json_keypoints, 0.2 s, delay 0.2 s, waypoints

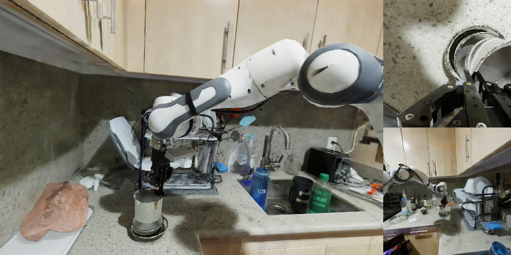R 674 61 139, -2 6 -100, -11 99 6, 9. Camera 186 498 486, 62 -77 -15, -77 -64 7
{"arm": {"points": [676.3, 54.6, 258.7, 675.8, 47.3, 138.1, 672.6, 75.6, 139.7]}}

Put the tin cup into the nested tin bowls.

{"arm": {"points": [680.1, 54.6, 258.1, 679.2, 51.5, 137.7, 677.0, 71.4, 138.9]}}
